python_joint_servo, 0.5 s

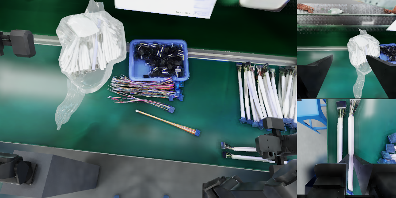R joints -51 95 53 -57 -7 -144, 158 -473 19, -1 21 -98, 100 3 -1, 7. L joints -1 70 73 -44 0 -1, 352 304 271, 75 -2 -67, -1 -100 1, 86. Camera 28 -102 738, 36 4 -93, 11 -99 0
right.servo_j([-0.891, 1.665, 0.920, -0.997, -0.124, -2.507])
right.gripper.move(0.007)
left.servo_j([-0.016, 1.226, 1.267, -0.771, 0.006, -0.012])
left.gripper.move(0.086)

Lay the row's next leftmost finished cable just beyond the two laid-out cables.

right.servo_j([-0.888, 1.670, 0.918, -0.984, -0.124, -2.503])
right.gripper.move(0.023)
